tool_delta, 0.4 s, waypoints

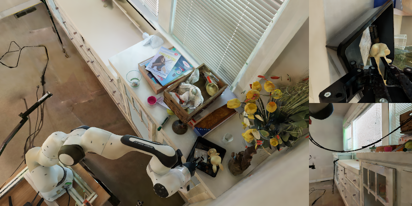R 251 1181 255, 65 57 50, 46 -82 35, 12. Camera 1245, 0 89 45, 100 0 0

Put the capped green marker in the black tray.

R511500462503502491501
